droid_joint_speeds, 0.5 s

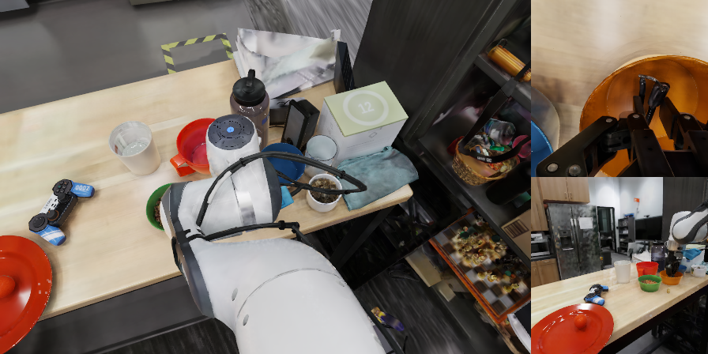R joints -5 -23 6 -152 5 136 -14, 419 5 23, 9 2 -100, -18 98 0, 22. Camera 96 49 773, 43 -16 -89, -33 -94 1

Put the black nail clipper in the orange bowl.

[0.00, 0.00, 0.00, 0.00, 0.00, 0.01, 0.00, 0.62]
